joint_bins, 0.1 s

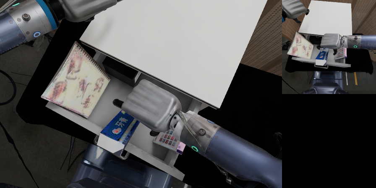R joints -26 48 85 -79 -94 97 81, 318 -18 571, -37 17 -91, 34 94 4, 94, tips -12 79 135, -17 157 142, -21 85 84, -35 80 71, -51 87 61. L joints -96 -19 -17 -73 14 -24 51, 524 149 648, 38 13 -91, 76 -61 23, 60, tips -17 95 123, -9 142 139, 6 84 83, 22 84 71, 39 90 64. Camera 267 -44 1050, 22 8 -97, 35 -94 0

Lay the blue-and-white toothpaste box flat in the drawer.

125 130 131 131 130 128 129 238 128 128 128 128 128 128 128 128 128 128 128 128 128 128 128 129 128 127 129 127 127 130 151 128 128 128 128 128 128 128 128 128 128 128 128 128 128 128
